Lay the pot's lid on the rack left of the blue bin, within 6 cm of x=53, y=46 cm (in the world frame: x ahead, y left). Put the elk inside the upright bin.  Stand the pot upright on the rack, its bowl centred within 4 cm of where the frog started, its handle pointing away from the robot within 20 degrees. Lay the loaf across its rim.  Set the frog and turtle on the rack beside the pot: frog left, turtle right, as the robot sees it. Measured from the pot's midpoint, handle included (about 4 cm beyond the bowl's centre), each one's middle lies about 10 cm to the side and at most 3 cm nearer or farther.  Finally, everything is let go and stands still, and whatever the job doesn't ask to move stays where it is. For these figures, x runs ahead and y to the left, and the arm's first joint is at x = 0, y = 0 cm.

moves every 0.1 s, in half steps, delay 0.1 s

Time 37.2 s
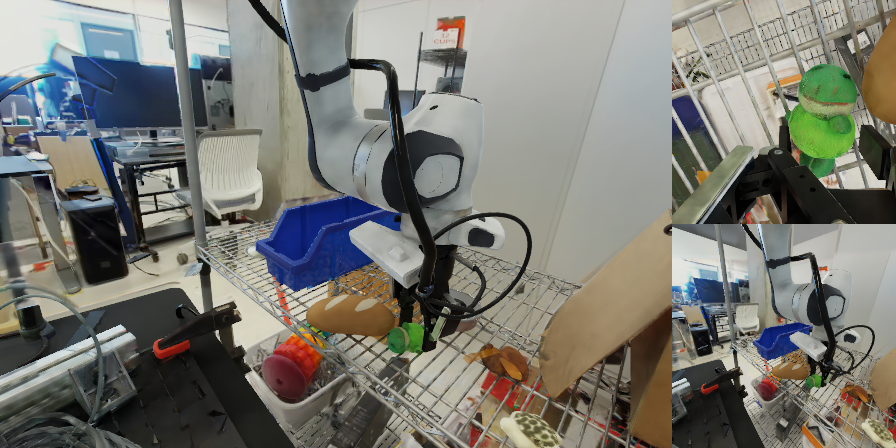C520 R535587355500600500457500590055e471436308

R497496497
R497496497
R497498497
R497498497
R497498497
R497498497
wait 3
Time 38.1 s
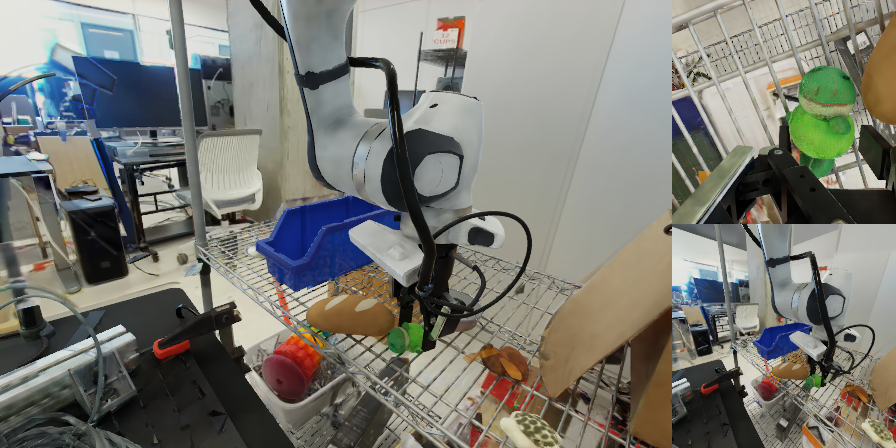C520 R534587355500600500457500590055e471435308

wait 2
R500482500
R499462502
R506428516
R512400527
R535398567500500500482
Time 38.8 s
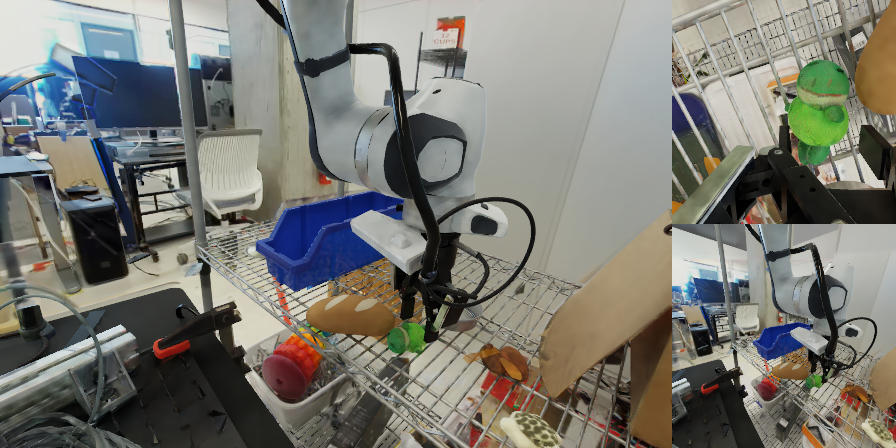C520 R535581356500600500456500590055e469433307

R557408602500502500482
R570436621500502500485
R578464624
R569494603498506499500
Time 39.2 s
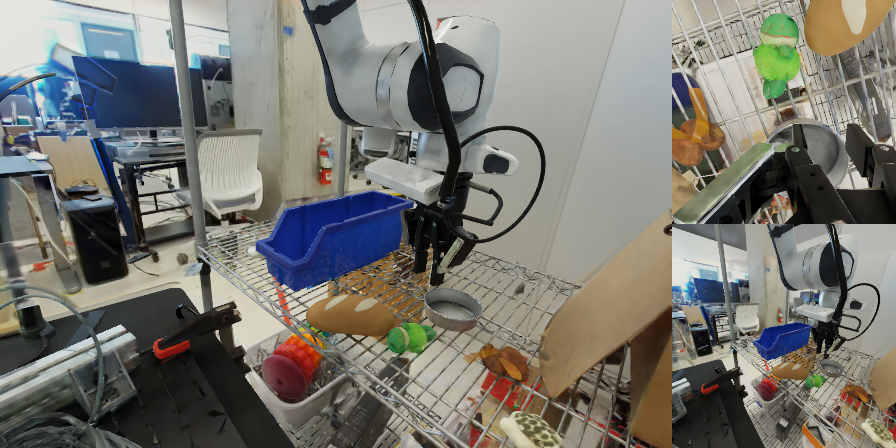C520 R540564369499600500454499589036e466429307

R563514581498508499500
R550528552498508499500
R539530532499508497500
R530526517499508497500
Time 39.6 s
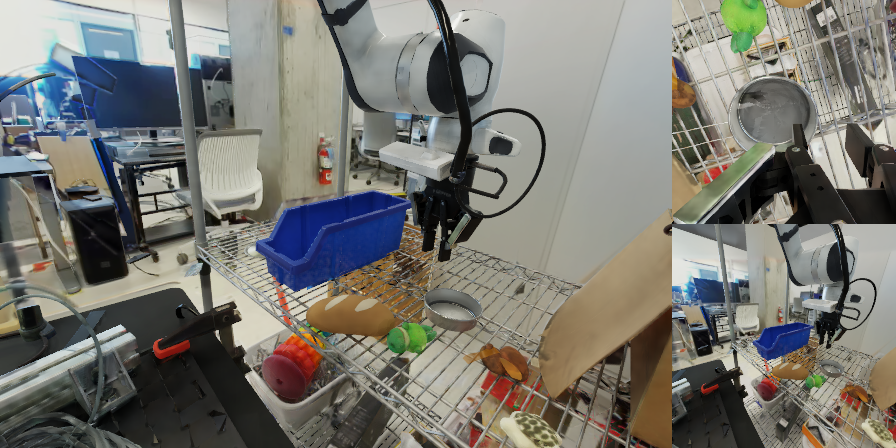C520 R546562379499600500454499589036e468435311

R523520512498508499500
R522516509498508499500
R520516509499508497500
R518514508499506497500
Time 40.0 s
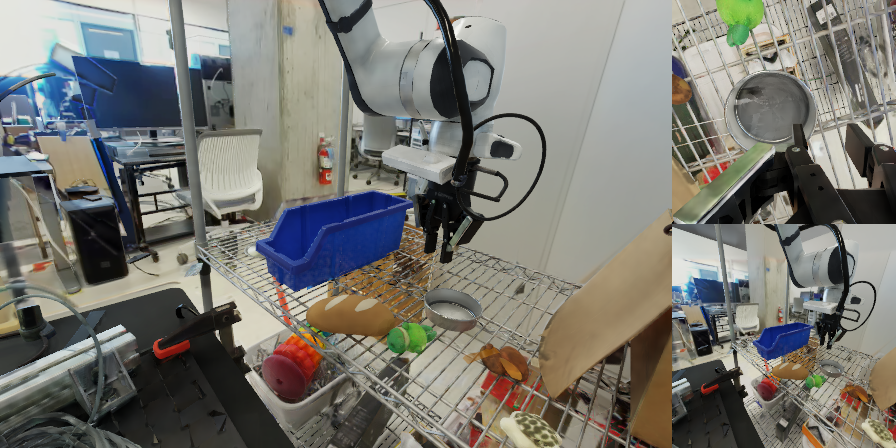C520 R547563380499600500455499589036e469438312

R514512504
R510506502
R506500500
R503498499
